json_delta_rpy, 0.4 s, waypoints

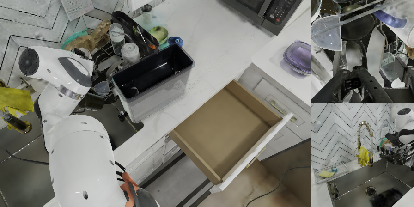R 724 317 423, 58 -9 -81, 67 62 41, 46. Camera 253 -13 1118, 44 7 -89, 16 -99 0

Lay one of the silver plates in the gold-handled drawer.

{"arm": {"position": {"x": 49.0, "y": 0.5, "z": -60.2}, "rotation": {"roll": 0.2, "pitch": -0.3, "yaw": 0.2}}}
